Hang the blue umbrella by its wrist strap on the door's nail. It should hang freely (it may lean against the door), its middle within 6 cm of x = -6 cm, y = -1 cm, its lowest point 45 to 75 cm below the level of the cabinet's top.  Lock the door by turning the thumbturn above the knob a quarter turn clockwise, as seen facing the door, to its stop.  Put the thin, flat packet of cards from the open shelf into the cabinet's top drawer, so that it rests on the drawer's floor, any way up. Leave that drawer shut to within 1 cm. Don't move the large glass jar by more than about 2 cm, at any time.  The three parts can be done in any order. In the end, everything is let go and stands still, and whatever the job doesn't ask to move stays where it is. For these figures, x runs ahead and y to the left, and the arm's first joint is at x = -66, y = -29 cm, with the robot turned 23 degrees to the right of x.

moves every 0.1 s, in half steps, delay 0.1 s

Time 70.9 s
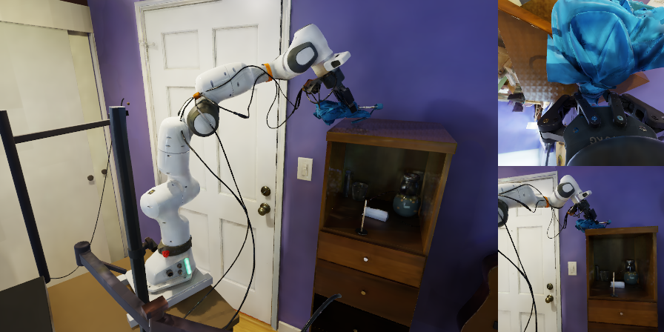C518 R599531517559581501500499600050e456532490

R435460498486460476490
R434476492480462472490
R431486487477464471490
R430488489476464469490
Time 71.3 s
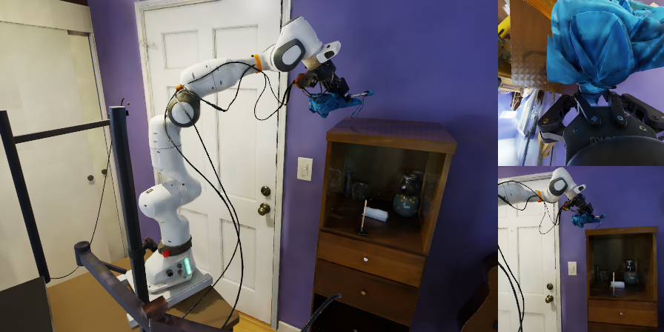C518 R592522519566574515476502597050e442529496

R429488492479462470490
R430486498481460469490
R433486504483458470490
R435486507483456470490
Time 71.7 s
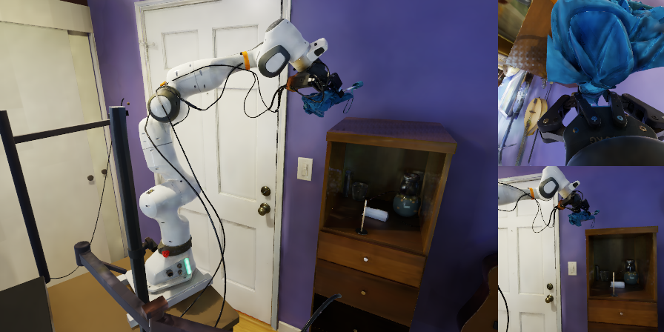C518 R582518516573563525456516588050e426528502

R437488513485456469490
R439486516485454469490
R439488521485454469490
R438486523486454471490
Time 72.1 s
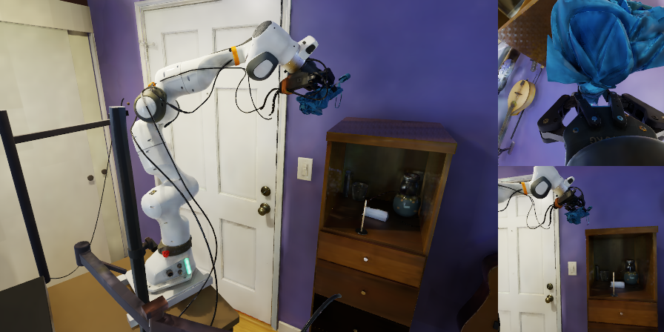C518 R575514515575555536443527577050e417528502

R437490530491454471490
R436492538493454472490
R431498546498454472490
R428500553500454473490
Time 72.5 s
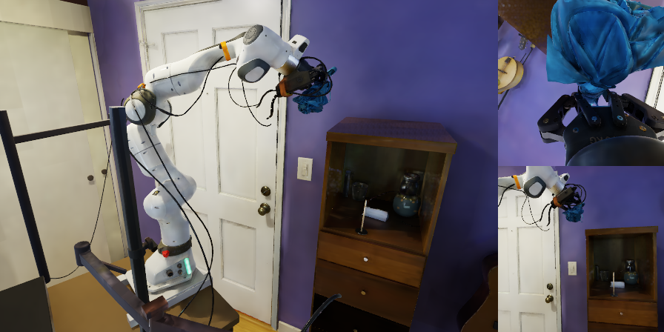C518 R567511515575544550434540563050e410529499

R425504561506456475490
R423506566510456475490
R419510572516458474490
R418514578521458474490
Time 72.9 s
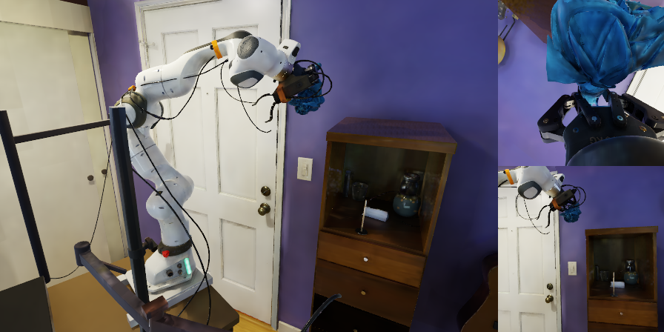C518 R559509520569531566429547552050e403530495

R414518584525460474490
R410520590529460477490
R407522594532462478490e444522472
R406520594533462477490e449522472
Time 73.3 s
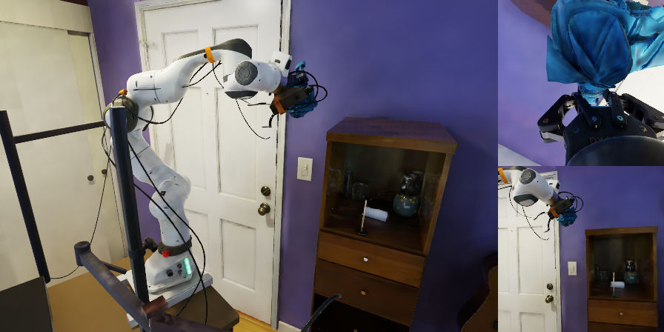C518 R548511530558509581427549547050e395533490

R405520593535462476490
R404518591535462476490
R403518589535462476490
R403516589537462475490
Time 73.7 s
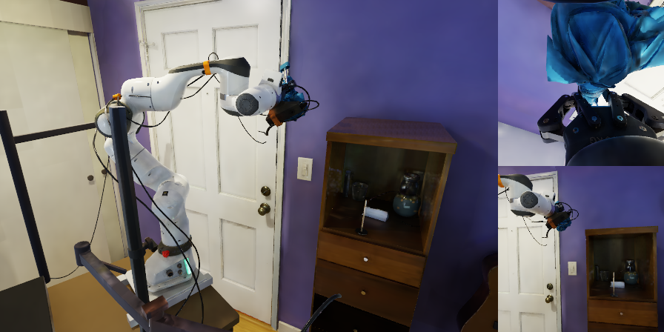C518 R538513540544486589425548545050e390535486

R402512587536460474490
R401512585538460473490
R404512582532462480490
R407512578526464485490
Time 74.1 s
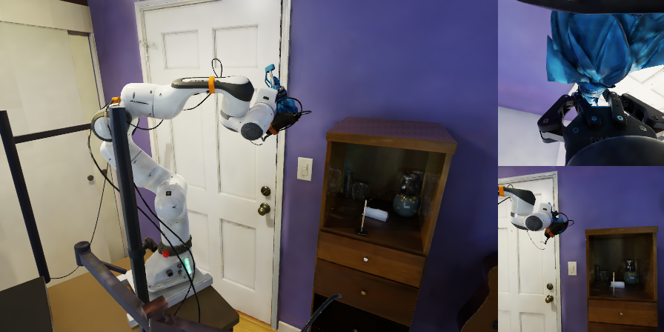C518 R528516549529467590423548542050e389536481

R409514573510466497490
R409514569497468508490
R408514562485468519490
R401518561474466528490
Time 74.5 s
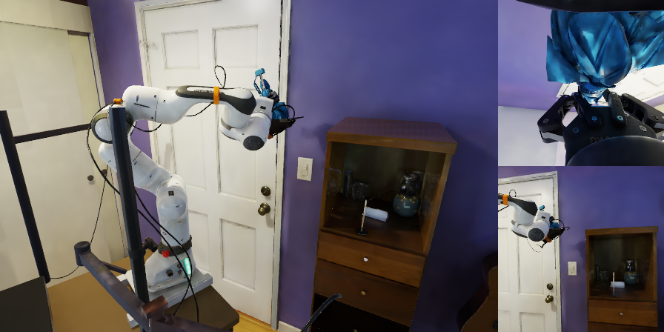C518 R519520558517461590419546535050e389537478

R398522560467466534490
R401526561462470536490
R405530561461472539490e457526507
R410532561459472540490
